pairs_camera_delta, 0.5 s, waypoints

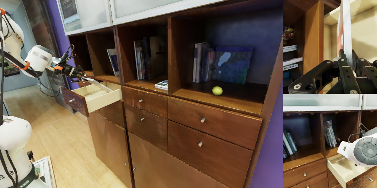R -375 -103 947, 86 41 30, -38 91 -15, 14. Camera 252, -7 -93 -36

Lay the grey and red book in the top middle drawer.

position x=+17 y=+20 z=+39 rotation rx=+4.7 ry=+0.4 rz=-3.6 grip=-11
